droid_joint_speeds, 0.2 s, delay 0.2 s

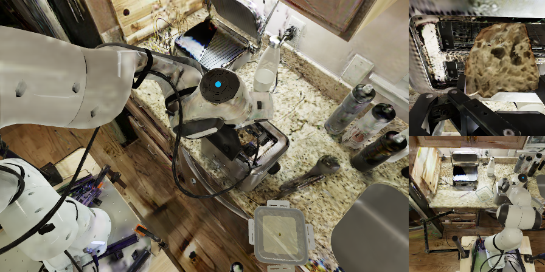R joints 5 -4 -21 -140 16 161 -30, 558 -151 219, 42 -1 -91, 0 100 -1, 81. Camera 196 -345 872, 32 35 -88, 73 -68 0

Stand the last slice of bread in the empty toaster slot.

[-0.03, 0.02, 0.02, 0.18, -0.28, -0.52, 0.23, 0.08]
